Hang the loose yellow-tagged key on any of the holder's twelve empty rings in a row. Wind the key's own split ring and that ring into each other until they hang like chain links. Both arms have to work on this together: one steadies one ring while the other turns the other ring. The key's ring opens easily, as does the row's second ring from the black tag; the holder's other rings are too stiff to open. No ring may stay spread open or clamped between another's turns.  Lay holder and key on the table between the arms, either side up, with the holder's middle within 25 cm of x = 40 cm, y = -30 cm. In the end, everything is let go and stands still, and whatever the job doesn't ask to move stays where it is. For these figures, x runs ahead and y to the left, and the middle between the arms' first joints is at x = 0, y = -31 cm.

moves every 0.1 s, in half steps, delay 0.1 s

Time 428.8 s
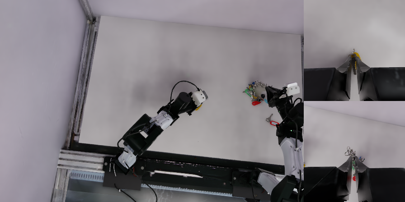C577 R626790338476523594597500525001 L558834329577553535544494411007

L493490491468520542500
L491502489464520544500
L487520487463518546500
L482536480461518548500
L477538476461518546500
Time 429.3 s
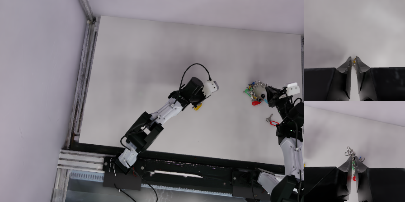C577 R626790338476523594597500525001 L562830333567571520539488409007

L479528476464518542500
L482518478467516536500
L481514476471516531500
L479508474478512524500
L479504472484510516500
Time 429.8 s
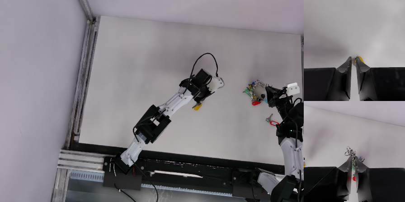C577 R626790338476523594597500525001 L562834333554584504536481409007

L479498474487508511500
L488494481493508507500
L493492487494508505500
L495490488496506502500
L497492490496506502500
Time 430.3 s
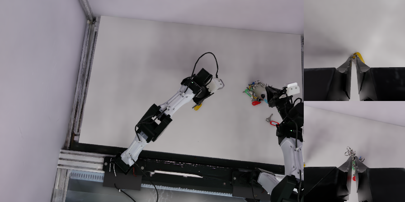C577 R626790338476523594597500525001 L560835331550586500535479409007

L497496492
L500496496
hold
hold
hold
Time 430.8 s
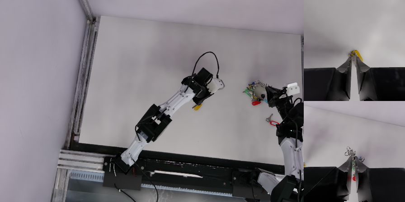C577 R626790338476523594597500525001 L559834330549587497533478408007

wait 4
L502502500
L504504500
L506508499
L506512501
L506514501
L508514503
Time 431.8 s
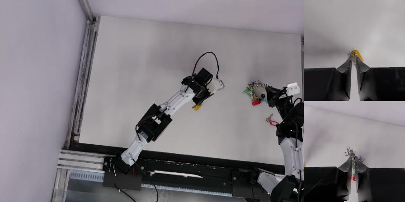C577 R626790338476523594597500525001 L559835330549587497534478408007

L508512503
L508512501
L508508501
L506506499
L506506499
